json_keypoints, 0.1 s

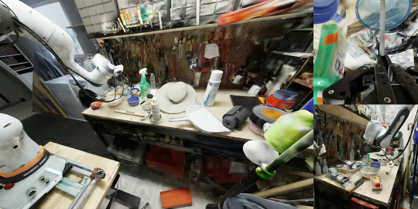R 690 -124 120, 52 -29 -80, 50 87 1, 8. Camera -24 -616 449, 78 27 -57, 28 -96 -8
{"arm": {"points": [627.8, -89.3, 216.2, 682.9, -136.5, 119.6, 696.9, -112.0, 119.8]}}

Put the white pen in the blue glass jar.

{"arm": {"points": [627.8, -90.2, 216.3, 684.0, -135.3, 119.7, 695.6, -115.0, 119.8]}}
